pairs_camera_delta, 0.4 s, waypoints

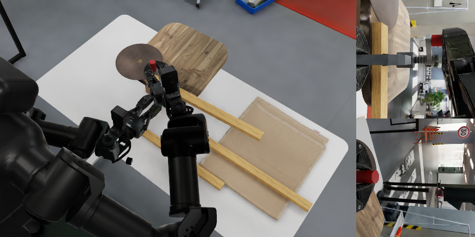R -83 -176 1233, -34 -68 64, 93 -31 17, 18. L -72 -72 1311, 56 -66 50, 83 47 -31, 14. Camera 1270, -1 -54 -84

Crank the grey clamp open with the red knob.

R: position x=+15 y=+23 z=-12 rotation rx=-0.1 ry=+0.0 rz=+0.1 grip=-18 | L: position x=+0 y=+1 z=+1 rotation rx=-0.5 ry=-0.1 rz=-0.2 grip=-14
